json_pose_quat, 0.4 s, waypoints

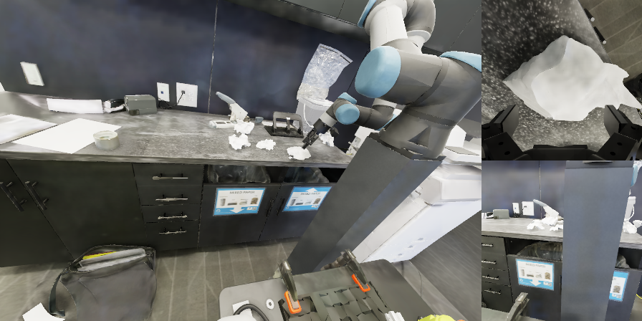R 386 34 74, 19 29 -94, -83 55 0, 84. Camera -331 623 431, 80 -27 -53, -21 -96 18
{"arm": {"position": [0.386, 0.034, 0.074], "rotation": [0.152, -0.465, 0.868, 0.084], "gripper": 0.084}}

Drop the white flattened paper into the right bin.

{"arm": {"position": [0.387, 0.037, 0.044], "rotation": [0.152, -0.470, 0.866, 0.085], "gripper": 0.085}}
